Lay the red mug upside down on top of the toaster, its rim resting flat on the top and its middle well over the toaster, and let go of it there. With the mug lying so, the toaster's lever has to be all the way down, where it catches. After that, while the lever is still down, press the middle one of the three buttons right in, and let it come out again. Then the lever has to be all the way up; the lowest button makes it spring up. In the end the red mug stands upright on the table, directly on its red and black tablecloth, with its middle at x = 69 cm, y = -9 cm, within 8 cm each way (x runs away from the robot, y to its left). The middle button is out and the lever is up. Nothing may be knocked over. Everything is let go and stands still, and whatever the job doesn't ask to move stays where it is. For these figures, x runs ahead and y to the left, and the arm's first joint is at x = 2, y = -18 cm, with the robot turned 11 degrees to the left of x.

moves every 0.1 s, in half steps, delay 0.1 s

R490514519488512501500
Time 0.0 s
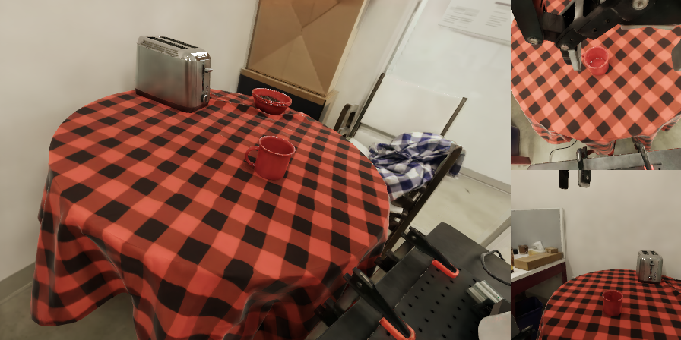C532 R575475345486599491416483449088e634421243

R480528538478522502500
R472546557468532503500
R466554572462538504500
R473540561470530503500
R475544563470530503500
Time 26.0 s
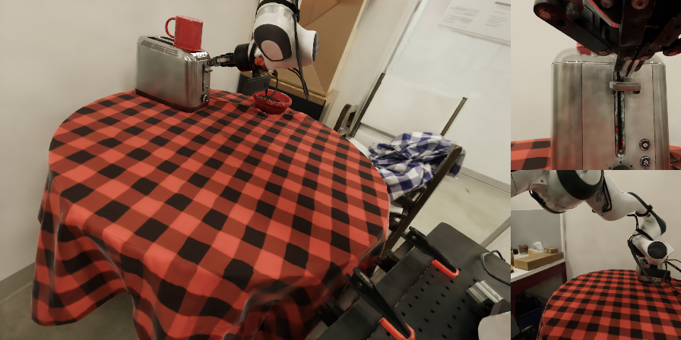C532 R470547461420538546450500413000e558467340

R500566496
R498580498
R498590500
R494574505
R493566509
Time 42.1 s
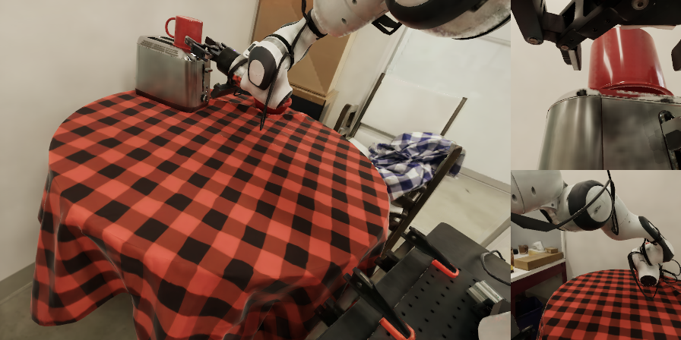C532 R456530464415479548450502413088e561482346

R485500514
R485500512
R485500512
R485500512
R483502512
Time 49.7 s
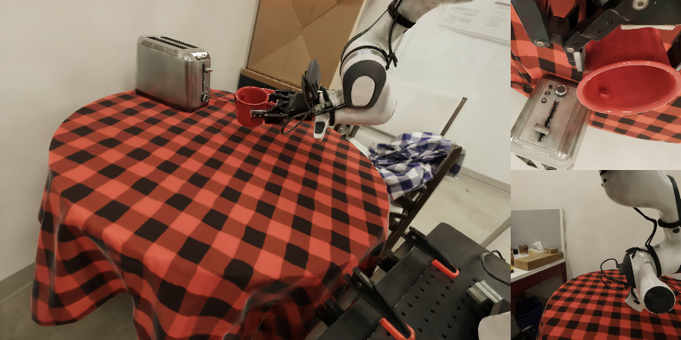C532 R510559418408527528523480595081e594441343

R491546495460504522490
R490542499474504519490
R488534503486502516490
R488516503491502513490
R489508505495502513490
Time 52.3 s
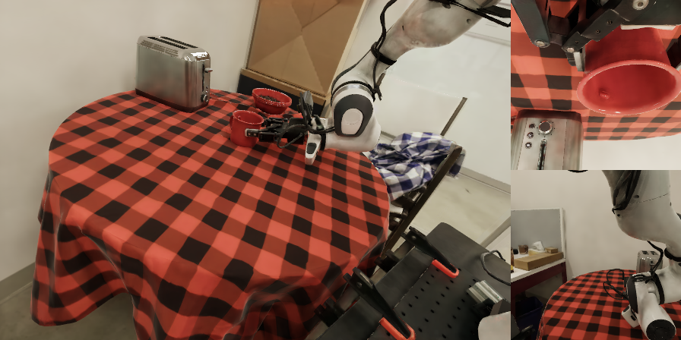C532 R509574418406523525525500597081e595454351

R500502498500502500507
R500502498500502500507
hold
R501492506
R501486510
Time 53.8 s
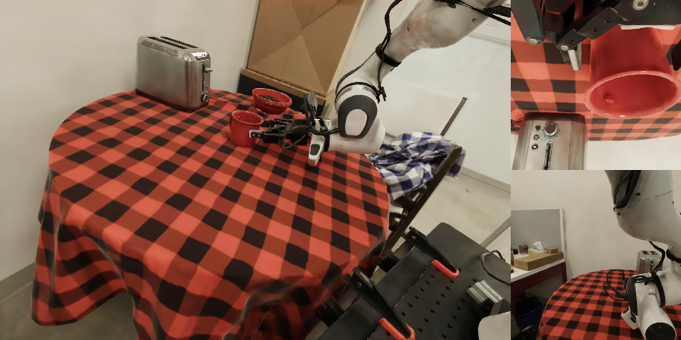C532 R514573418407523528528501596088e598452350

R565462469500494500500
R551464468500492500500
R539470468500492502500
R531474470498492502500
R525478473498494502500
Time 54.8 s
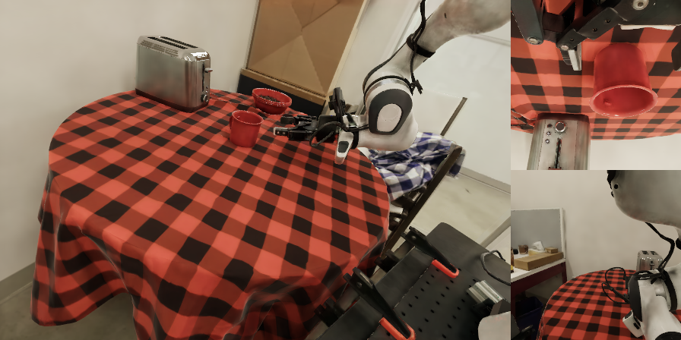C532 R528566414407524528529499596088e604443346

R512486485498494504500
R506490485498492502500
R504492485498492502500
R502492486498494502500
R503494490496496502500
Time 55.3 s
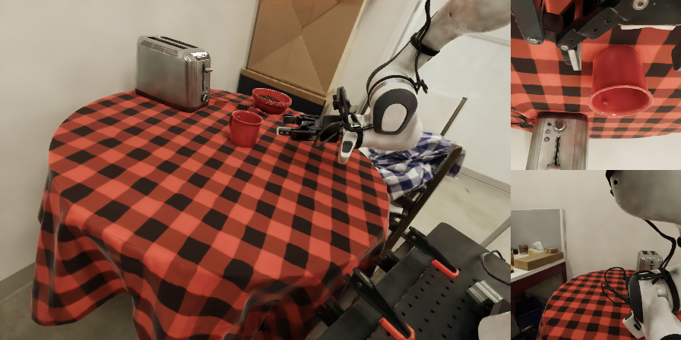C532 R529565413406523527527499596088e605442345

R501496494
R500498496
hold
R496500498
R496502500
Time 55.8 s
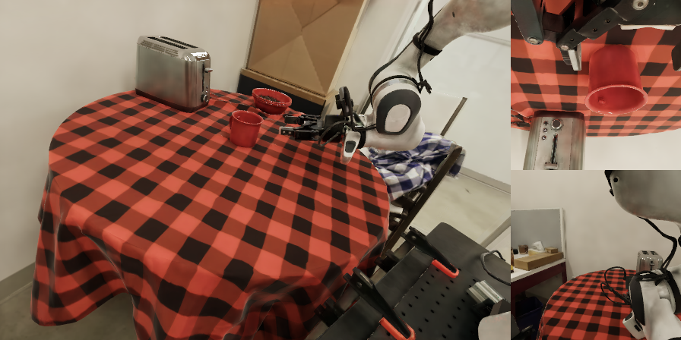C532 R529564412406523525526500597088e605442345

hold
hold
hold
hold
hold
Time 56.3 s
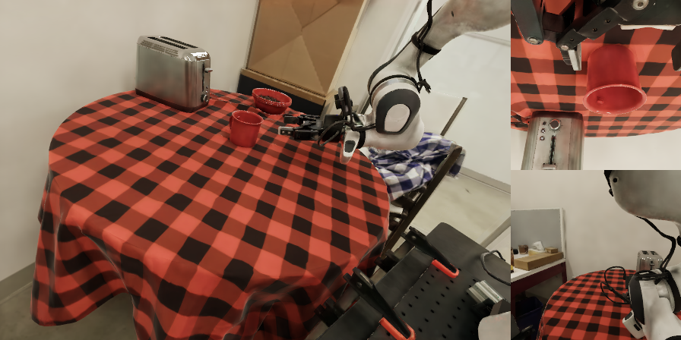C532 R529565412406523525526501597088e604442345

hold
hold
hold
hold
hold
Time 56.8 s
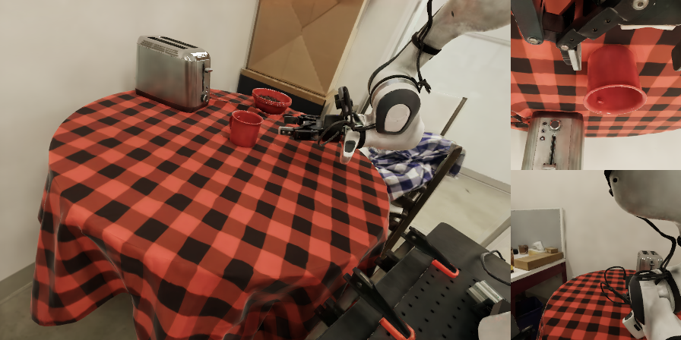C532 R529565412406523525526501597088e604442345

hold
hold
hold
hold
hold
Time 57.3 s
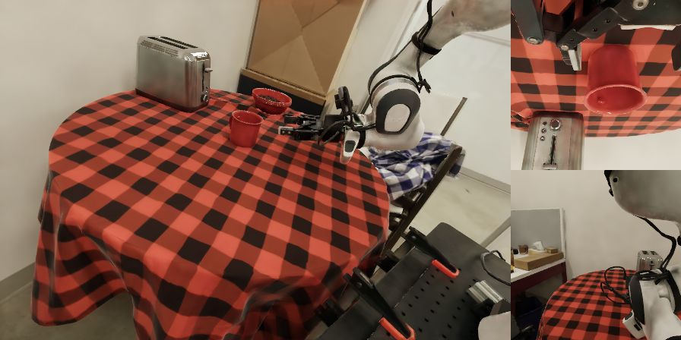C532 R529564412406523525526500597088e604442345

done
